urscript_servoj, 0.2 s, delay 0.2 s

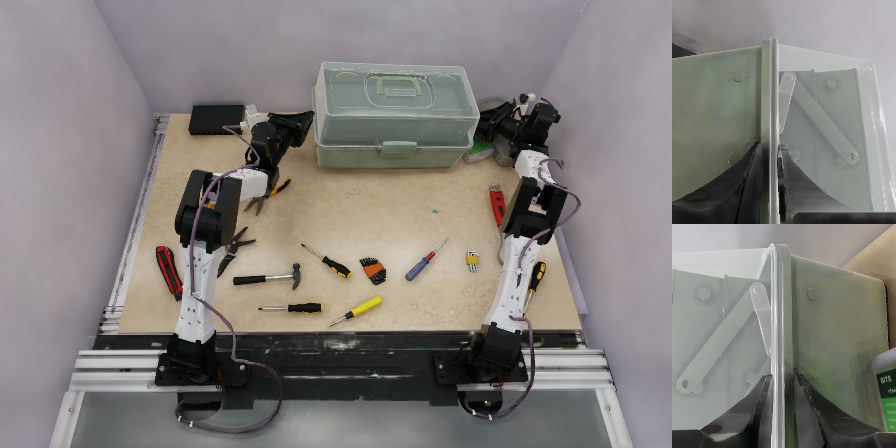R joints -18 164 136 14 -62 71, 653 -368 108, 73 68 -10, 0 -15 -99, 14. L joints -15 136 88 47 6 -85, 620 80 153, 93 -35 -5, 2 -9 100, 13. Camera -161 15 972, 48 -1 -88, -1 -100 0
servoj([-0.3133, 2.8546, 2.3771, 0.2388, -1.0739, 1.2423]) # right
rq_move(216) # right
servoj([-0.2626, 2.3811, 1.5334, 0.8289, 0.0977, -1.4830]) # left
rq_move(218) # left

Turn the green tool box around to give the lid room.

servoj([-0.3047, 2.7793, 2.3778, 0.1620, -1.0719, 1.2452]) # right
rq_move(255) # right
servoj([-0.2476, 2.3714, 1.4968, 0.8889, 0.1039, -1.5645]) # left
rq_move(254) # left
